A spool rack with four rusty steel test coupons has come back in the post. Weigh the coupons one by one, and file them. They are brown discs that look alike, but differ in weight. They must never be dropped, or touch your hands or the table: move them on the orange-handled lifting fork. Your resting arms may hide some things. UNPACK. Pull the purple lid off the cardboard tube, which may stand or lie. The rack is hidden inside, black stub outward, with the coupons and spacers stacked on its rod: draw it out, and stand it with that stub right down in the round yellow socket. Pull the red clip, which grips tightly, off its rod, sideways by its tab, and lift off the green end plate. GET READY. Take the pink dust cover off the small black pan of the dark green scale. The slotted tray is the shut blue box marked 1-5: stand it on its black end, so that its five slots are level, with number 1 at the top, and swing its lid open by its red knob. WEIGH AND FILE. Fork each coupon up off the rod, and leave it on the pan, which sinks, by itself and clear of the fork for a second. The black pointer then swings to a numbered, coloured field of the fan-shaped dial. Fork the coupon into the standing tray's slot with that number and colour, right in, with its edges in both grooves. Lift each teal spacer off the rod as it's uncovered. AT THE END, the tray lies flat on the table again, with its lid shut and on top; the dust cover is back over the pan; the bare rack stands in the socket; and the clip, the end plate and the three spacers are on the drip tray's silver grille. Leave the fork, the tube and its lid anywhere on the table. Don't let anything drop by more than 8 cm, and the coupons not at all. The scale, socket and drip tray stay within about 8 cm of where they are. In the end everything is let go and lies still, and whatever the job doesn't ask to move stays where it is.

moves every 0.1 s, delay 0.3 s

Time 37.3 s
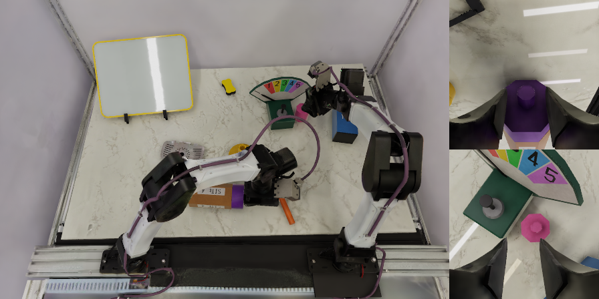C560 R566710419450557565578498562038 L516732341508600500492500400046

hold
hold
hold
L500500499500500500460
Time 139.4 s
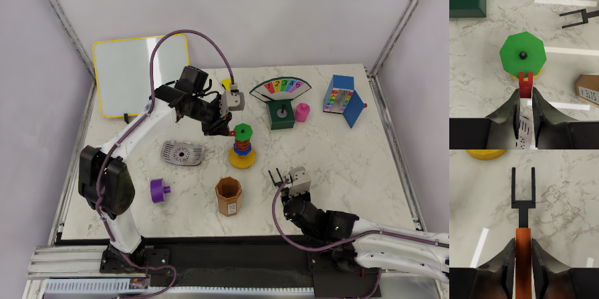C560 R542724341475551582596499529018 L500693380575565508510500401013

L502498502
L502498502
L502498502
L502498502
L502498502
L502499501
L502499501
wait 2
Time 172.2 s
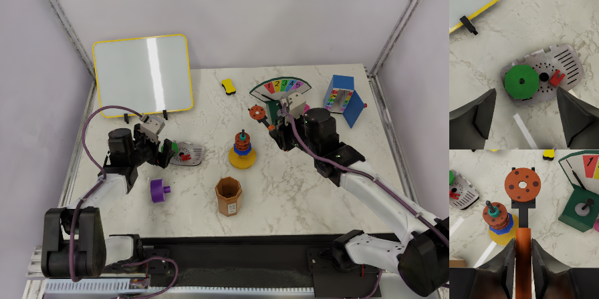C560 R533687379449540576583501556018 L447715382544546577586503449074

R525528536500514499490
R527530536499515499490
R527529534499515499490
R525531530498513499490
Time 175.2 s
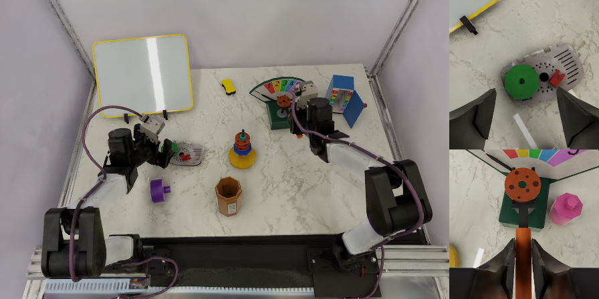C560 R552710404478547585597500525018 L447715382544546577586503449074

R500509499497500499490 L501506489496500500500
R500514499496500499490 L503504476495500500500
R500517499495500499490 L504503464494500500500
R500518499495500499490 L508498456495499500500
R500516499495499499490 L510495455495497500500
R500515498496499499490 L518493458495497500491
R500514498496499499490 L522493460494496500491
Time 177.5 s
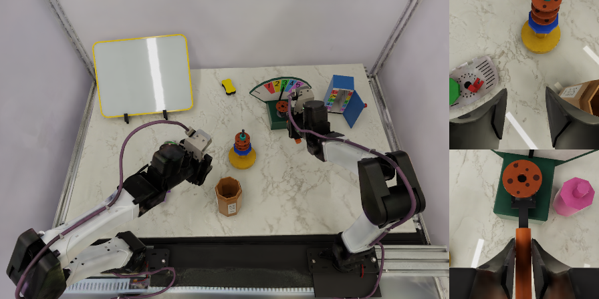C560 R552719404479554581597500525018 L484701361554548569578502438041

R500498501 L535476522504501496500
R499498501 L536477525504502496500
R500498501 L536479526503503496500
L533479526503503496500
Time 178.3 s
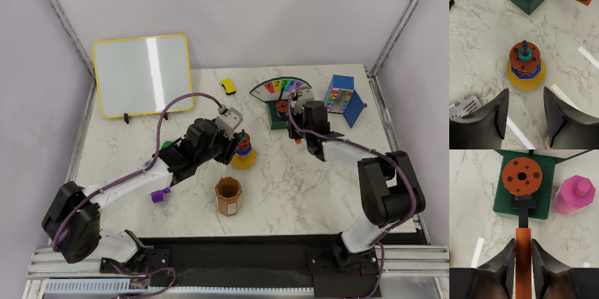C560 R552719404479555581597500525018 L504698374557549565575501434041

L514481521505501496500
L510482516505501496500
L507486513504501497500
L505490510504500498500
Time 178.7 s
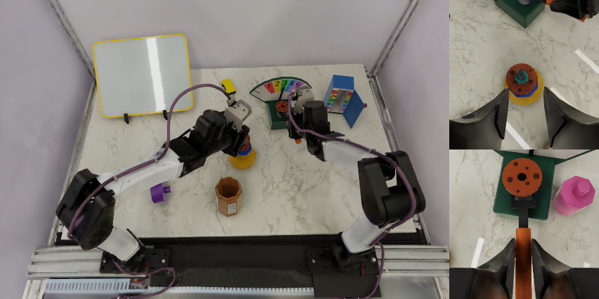C560 R552719404479555581597500525018 L509697379559548565574500432041

L505493509503500499500
L504495509503500499500
L504495509503500499500
L503494509503499499500
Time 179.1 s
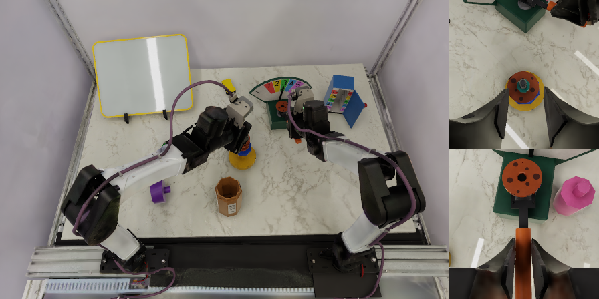C560 R552719404479555581597500525018 L510697381560548565573500432041

L503492508503499498500
L503490507503500498500
L503488507504500498500
L502488507504500498500
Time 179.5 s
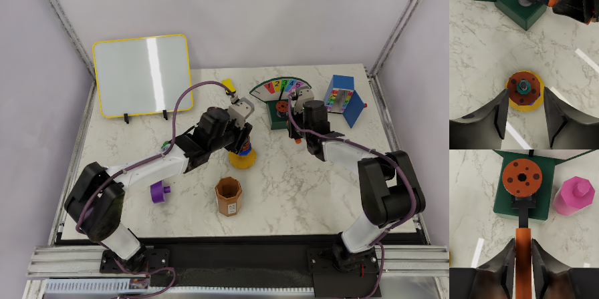C560 R552718404479554581597500525018 L510700381559549564573500432041

L503488507504500498500
L503489506503500498500
L502489506503499498500
L502491504
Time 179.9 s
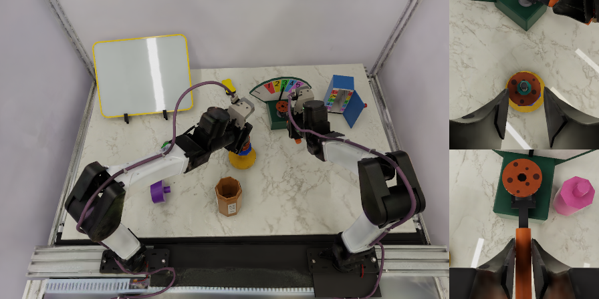C560 R552718404479554581597500525018 L510700382559549564573500432041

L501494503
L500498501
hold
hold
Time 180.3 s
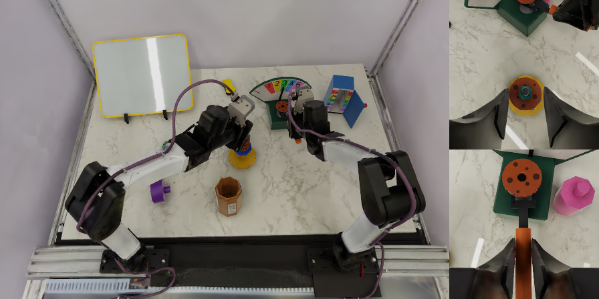C560 R552718404479554581597500525018 L511697383560546565573500432041

hold
L500504501499500501500
L500507501
L501511501498500502500
L500514501497500503500
L500515501497500503500
L500514500497500503500
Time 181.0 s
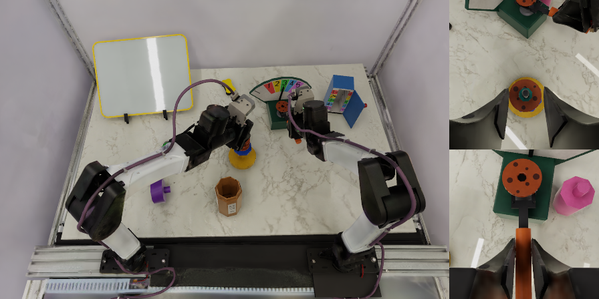C560 R552718404479554581597500525018 L511697383560546565573501432041

L499510500
L498506500
R500497500 L498504499
R500495500501499500490 L498503499
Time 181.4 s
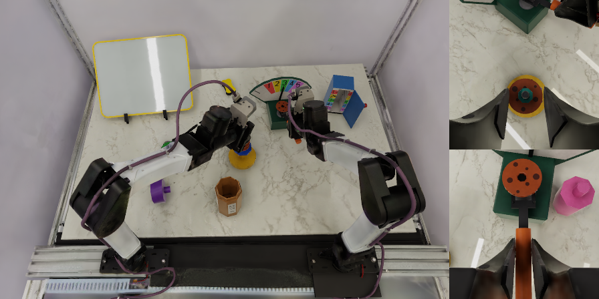C560 R552718404479554581597500525018 L512701384559549564573501432041

R500490501503499501490 L498503499
R500485500504499501490 L498503499
R500480500505499501490 L498503499
R500475500506499502490 L498503499
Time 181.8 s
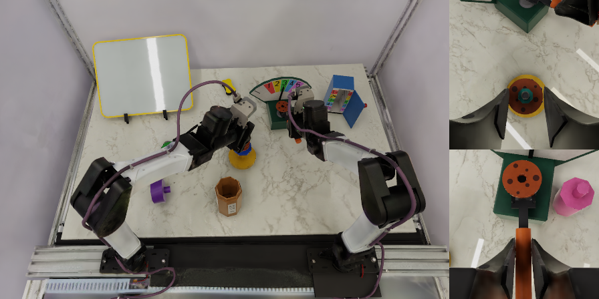C560 R552718404479554581597500525018 L512701384559549564573501432041

R502474497506500502490 L498503499
R503474495505500501490 L499503499
R518478492504504501490 L499502499
R533484490502507501490
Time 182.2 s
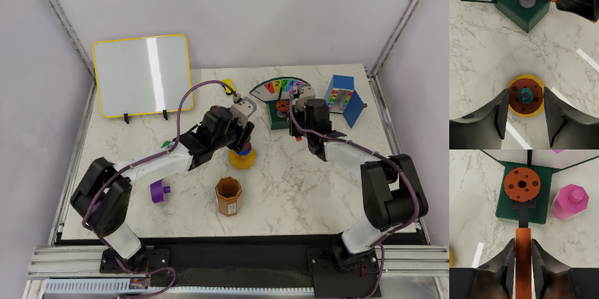C560 R552713404478550584597500525018 L512702384559549564573501432041

R536492490500508500490
R540504487497509500490
R539514483495509500490
R537520482494509500490
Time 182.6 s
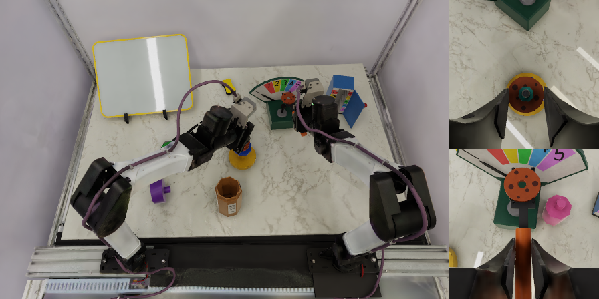C560 R557705405482545588598500521018 L511702384558550564573501432041

R540521482495510500490
R541520484496510500490
R537520485497509500490
R538521487498510501490
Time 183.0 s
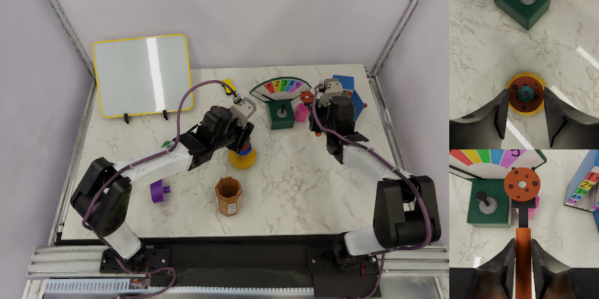C560 R570705403491545589600500510018 L511702384558550564573501432041

R537522488499510501490
R534520490500509500490
R529522494499508501490
R522523498498506501490
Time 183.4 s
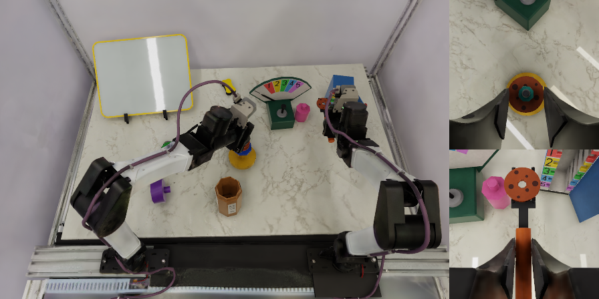C560 R582710400502549587600500498018 L511702384558550564573501432041

R517525500496504501490
R514527498495504501490
R508521497496502501490
R504513502
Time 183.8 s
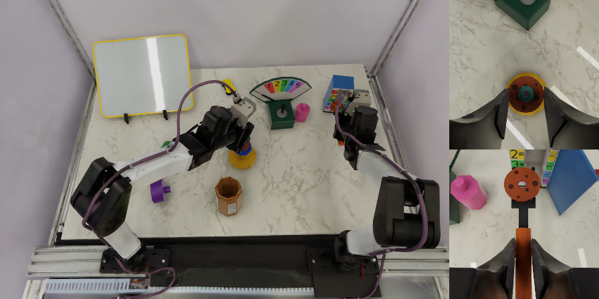C560 R592713399510549587599500489018 L511702384558550564573501432041

R502508506
R502507508
R503505511
R503500511
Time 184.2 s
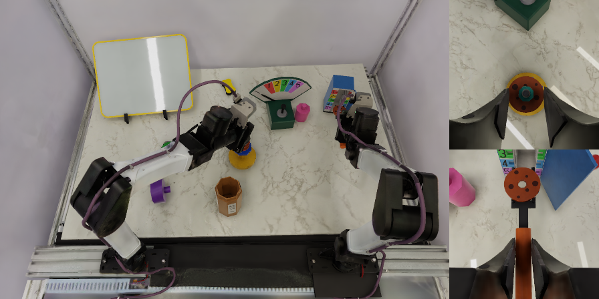C560 R595718399511552585599500486018 L511702384558550564573501432041

R502500509
R502500506
R501501505
R501501505
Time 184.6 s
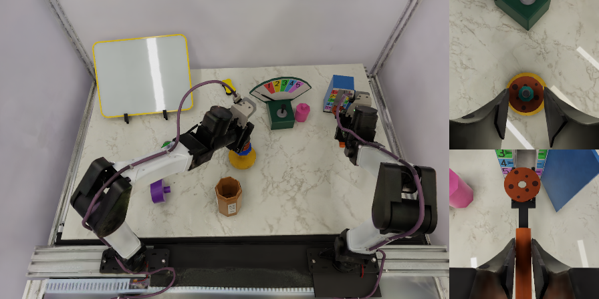C560 R595719401511553584599500486018 L511702384558550564573501432041

R502501505
R501501505
R501501505
R501501504
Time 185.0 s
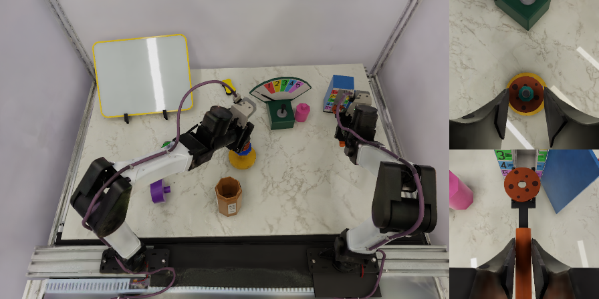C560 R595719401511553584599500486018 L511702384558550564573501432041

R501500503
R501499503
R500499503
R500499502
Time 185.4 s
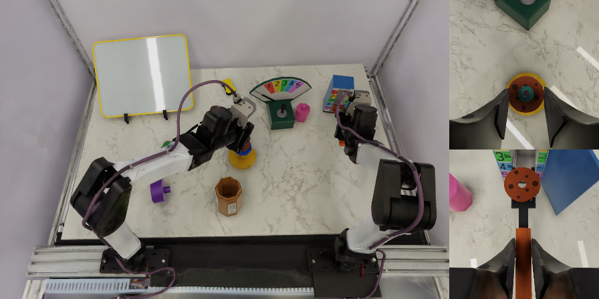C560 R595720402512553584599500486018 L511702384558550564573501432041

R499500501
R499501500
hold
hold
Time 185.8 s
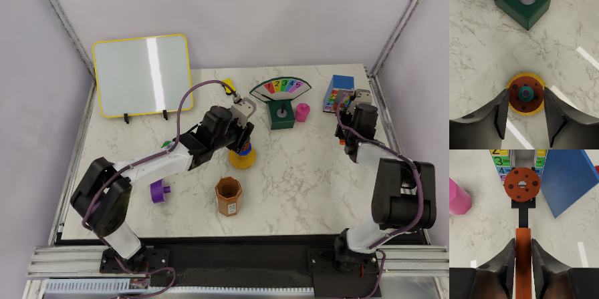C560 R596719403512552585599500486018 L511702384558550564573501432041

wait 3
R500501503 L500500500500500500460
R501501506 L500500500500500500460
R501500508 L500500500500500500473
R501500508 L500501500500500500484
R501500505 L500501500500500500484
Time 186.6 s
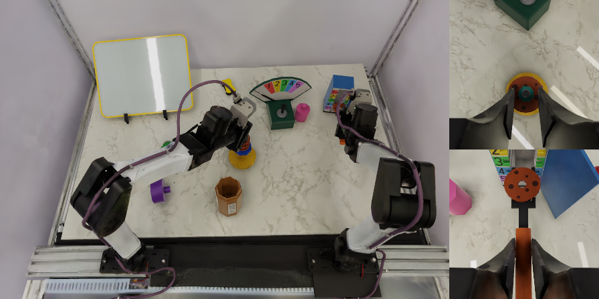C560 R596719404512552584599500486018 L511702384558550564573501432017

R500501503 L500500500500500500484
L497500497498500501490
L494500493497500503490
R500500501 L494493493497500503490
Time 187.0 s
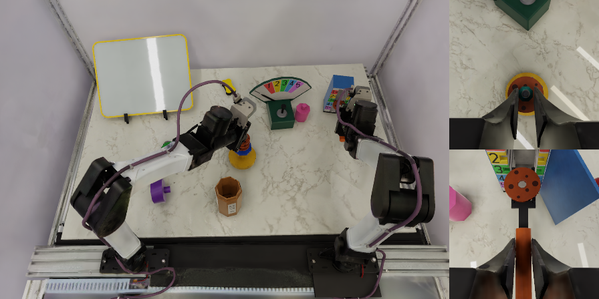C560 R596719406512552585599500486018 L511702384558550564573501432017

L494486494497500503490
L495479494498500502490
R500501500 L496473495
R500502500 L495471494
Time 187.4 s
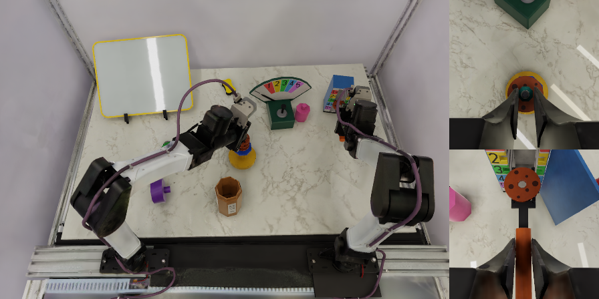C560 R596719406512552585599500486018 L511702383558552563573501432017

R500502500 L495469494
L496468494
R500501500 L497468495501500498490
L497471496502500498490
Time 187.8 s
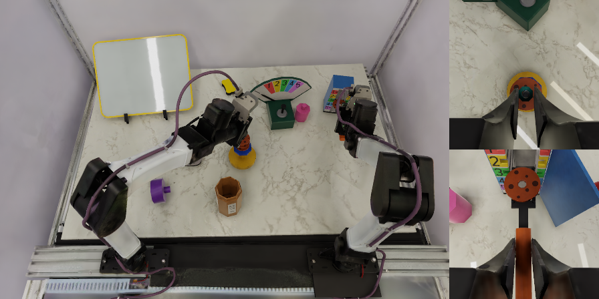C560 R596719407512552585599501486018 L512696384557554562573501432017

L497477495502500498490
R500501500 L498482497502500497490
R501501501 L500484499503500497490
L500485499503500497490
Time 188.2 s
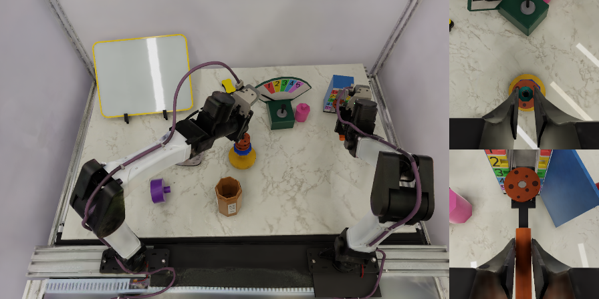C560 R596719407512552585599501486018 L512691384557553562573501432017

L500485499503500497490
R500500501 L500485499503500497490
L500485499503500497490
R500500502 L500485499503500497490
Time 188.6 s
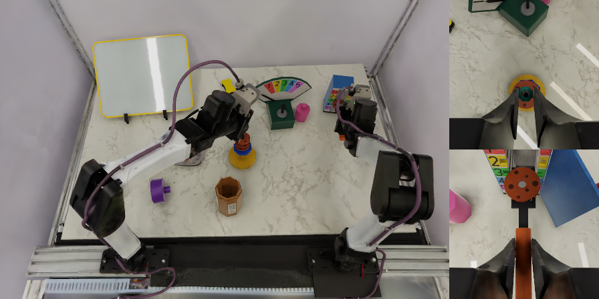C560 R596719407512553584599501486018 L512691384557553562573501432017

L500485498503500497490
R500500505 L500485498503500497490
R501500507 L500486499503500497490
R501500508 L501490499502500498490
R500500505 L501496499
hold
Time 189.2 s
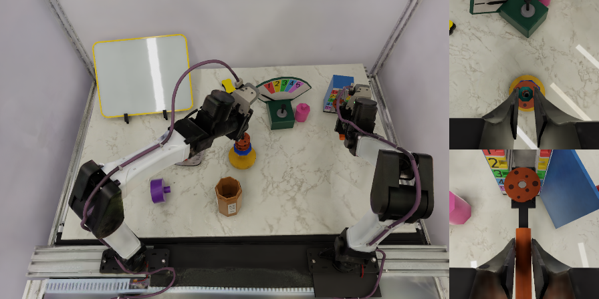C560 R597719408512553584599501486018 L512689384558552563573501432017

L500503500
L500503500
L500503500
L500503500
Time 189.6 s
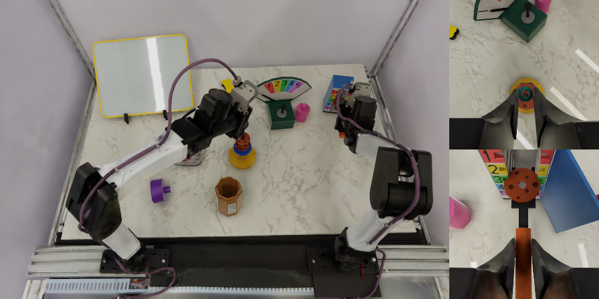C560 R597719410512552584599501486018 L512686384559550564574501432017

L500503500
L500503500
L500503500
L500503500
L500503500
L500503500
L500503500
L500503500
L500502500
L500502500
L500502500
L500502500
L500502500
L500502500
L500502500
L500502500
L500502500
L500502500
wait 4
L498499499500498500490
R500500501 L495497500500497500490
L484489496502492498490
L473482492503487495490
R501500501 L462488490504483494490
R501500502 L453498490503481494490
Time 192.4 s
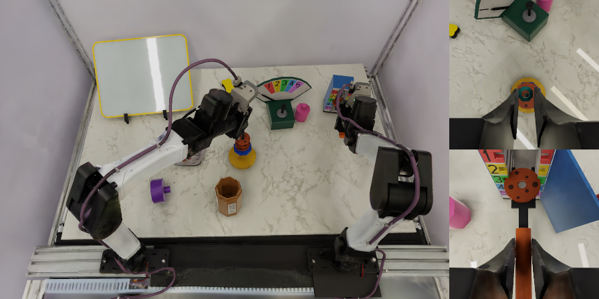C560 R597719410512552584599501486018 L511687385557550565574501433017

R501499502 L455507495503482495490
R500499502 L458516502502482496490
R500500502 L457521508502481496490
R500500502 L457521510503481496490
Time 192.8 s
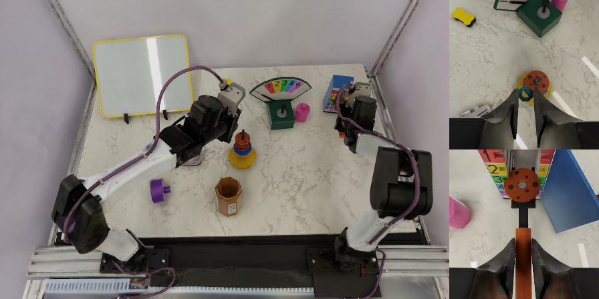C560 R597719410512552584599501486018 L502685381550547572582501443017

R500500503 L458521511503481495490
R500499503 L459520512504481495490
R500500502 L461519513505481494490
L461521514505481495490
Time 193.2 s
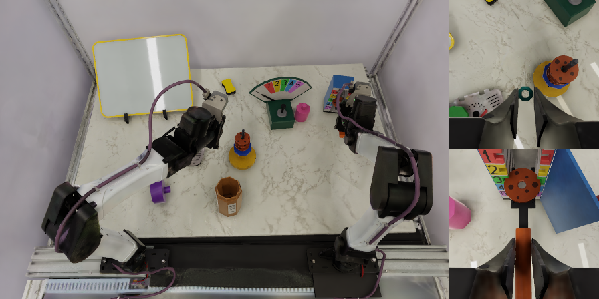C560 R597719410512553584599501486018 L489695383536549579591501458017

R501500501 L462521516505481495490
L463521517505481495490
R500499501 L465527518504481496490
R500499501 L467535518502481497490
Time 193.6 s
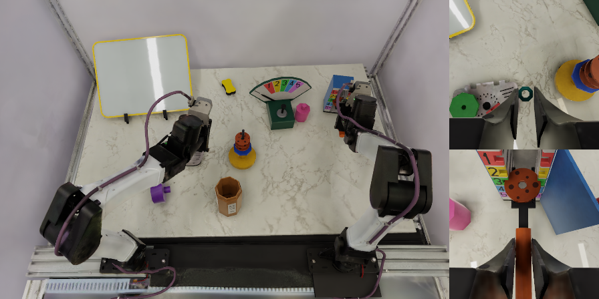C560 R597719411512553584599501486018 L478703386523548585596500474017

R500499501 L468539517501481497490
R501499505 L472539515501485498490
R501499508501500500490 L478535511501488498490
R501499509 L483530508502491499490
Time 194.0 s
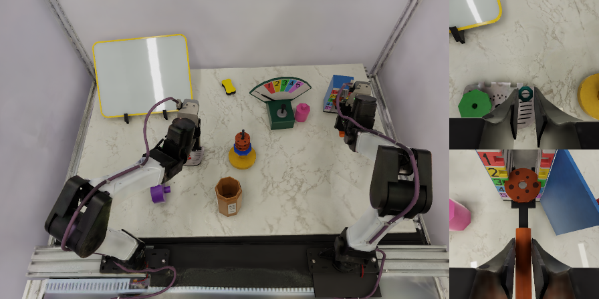C560 R597719411512553584599501486018 L470710391511547588599499488017

R501500506 L489519504502494498490
R501499506 L490516501502495499490
R501499507 L491515498501496499490
R501499508 L491517496500497500490
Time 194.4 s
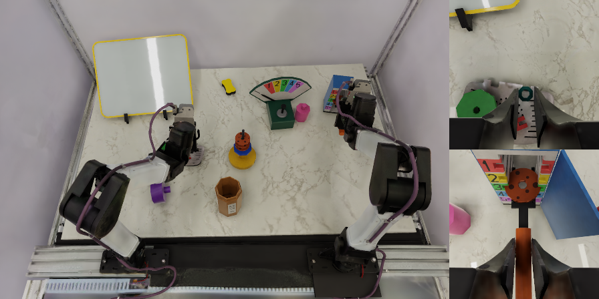C560 R597720413512552584599501486018 L465722395502549587600500498017

R501499507 L490520494499497500490
R501499506 L490517494499497500490
R501499506 L490515494499497500490
R501500506501500500490 L491515494499497500490
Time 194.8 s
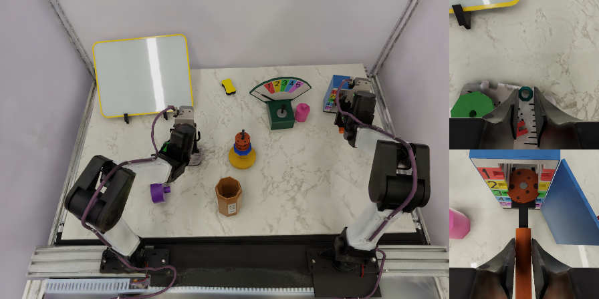C560 R597719415512552585599501486018 L465724395502548588600499498017

R501500506 L491516493499497501490
R501500506 L490516493498497501490
R500499505 L490514493499497501490
R500498504 L491510494
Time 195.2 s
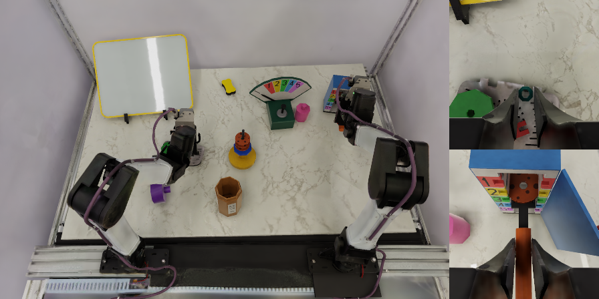C560 R598720417512552585599501486018 L465727395501549587600500499017

L491508494
L491508494
L491507494
L491508494
